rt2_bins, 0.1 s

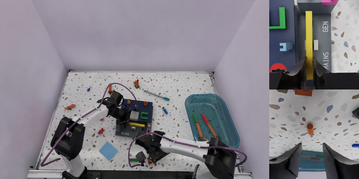R 154 -128 67, 13 -14 -98, 85 53 4, 42. L 291 58 78, -10 -69 -71, -99 14 0, 12. Camera -94 14 996, 56 1 -83, 1 -100 -1

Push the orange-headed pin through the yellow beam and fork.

0 128 127 126 126 128 127 132 129 128 127 129 127 128 255
